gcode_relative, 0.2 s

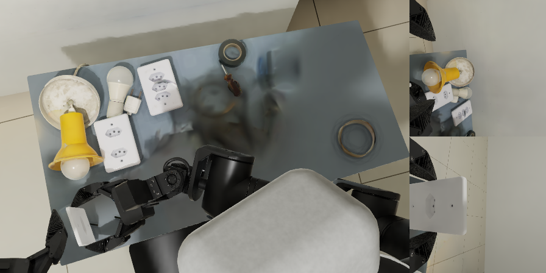R 227 295 80, -9 93 -36, 100 10 0, 80. L 274 328 255, 80 -24 -55, -27 -96 2, 92. Camera 151 47 1141, 17 -5 -98, -30 -96 0

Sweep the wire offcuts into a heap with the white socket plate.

T1 G91 G1 X-1.1 Y10.1 Z-3.1 A1.2 B0.0 C-0.1 S59.7
